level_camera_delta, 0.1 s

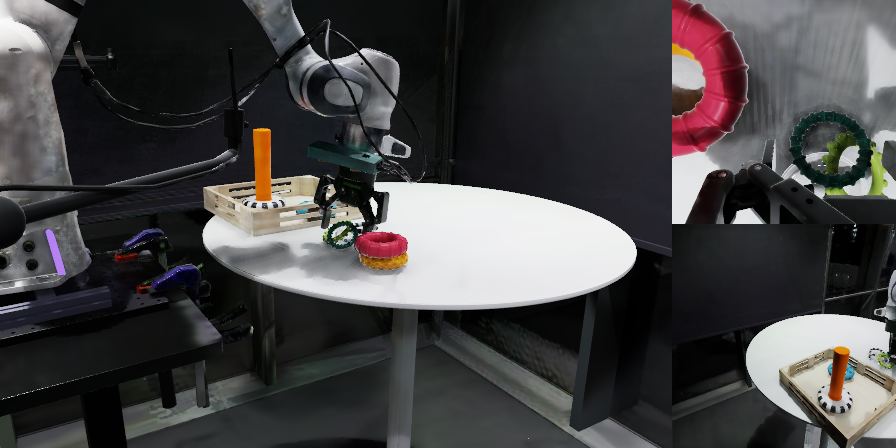R 16 334 1113, -20 98 -3, -85 -16 50, 86. Camera 359, 0 27 96, 100 0 0

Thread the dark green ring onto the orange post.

R498500499499500501459
